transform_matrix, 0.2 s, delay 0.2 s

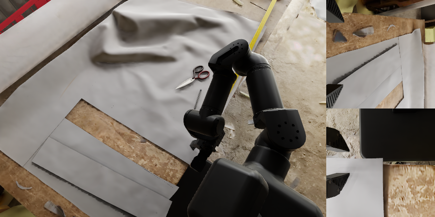R 149 -202 26, 2 0 -100, 100 1 2, 43. L 370 335 127, 78 -23 -59, -26 -97 3, 108. Camera 190 51 1034, 21 -31 -93, -84 -55 0
right matrix: -0.009 1.000 0.015 0.149 1.000 0.009 0.001 -0.202 0.001 0.015 -1.000 0.026; gripper: 0.043
left matrix: 0.575 -0.258 0.777 0.370 -0.128 -0.966 -0.226 0.335 0.808 0.030 -0.588 0.127; gripper: 0.108

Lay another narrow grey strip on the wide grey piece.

right matrix: -0.004 1.000 0.000 0.144 1.000 0.004 0.000 -0.202 0.000 0.000 -1.000 0.019; gripper: 0.000
